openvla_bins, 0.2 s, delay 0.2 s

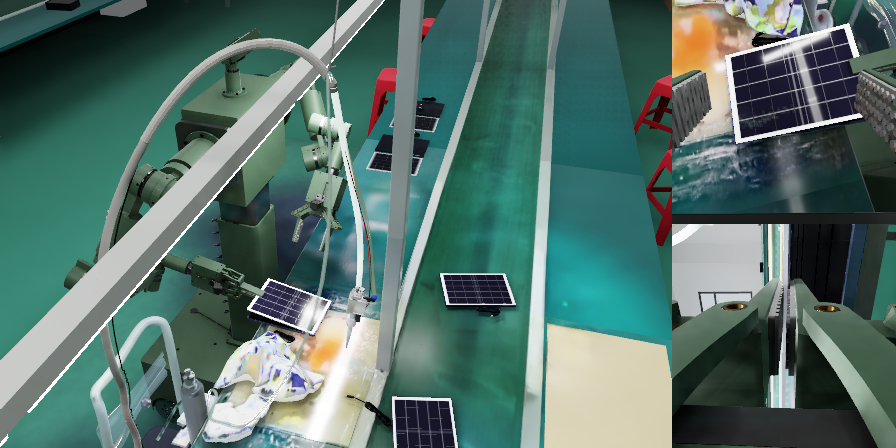R -228 207 1880, 93 32 -19, -15 79 59, 2. L -80 64 1817, -31 95 -2, -87 -28 41, 83. Camera 1277, 0 -83 -56

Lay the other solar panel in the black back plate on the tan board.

129 128 128 131 123 136 61 128 128 128 128 128 128 255
